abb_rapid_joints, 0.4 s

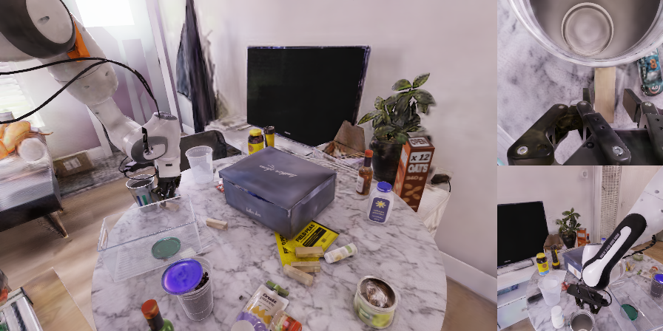R joints 30 43 -1 -110 33 153 74, 520 325 39, -8 24 -97, 96 28 -1, 44. Camera 151 -423 575, 66 58 -47, 63 -77 -7
MoveAbsJ [30.2,43.2,-0.6,-109.6,32.6,152.7,73.9], vmax, fine, tool0;
g_MoveTo 43.7;

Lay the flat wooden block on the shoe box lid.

MoveAbsJ [28.9,46.1,0.7,-108.2,33.1,154.7,71.6], vmax, fine, tool0;
